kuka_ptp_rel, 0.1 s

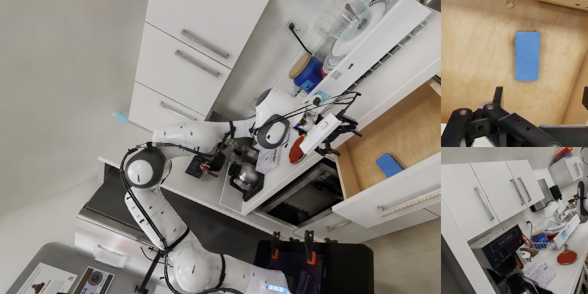R joints -16 28 -16 -122 14 149 -70, 478 -307 29, 0 0 -100, -45 90 0, 87. Camera -6 -773 529, 48 86 -16, 31 -34 -89

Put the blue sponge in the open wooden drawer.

END
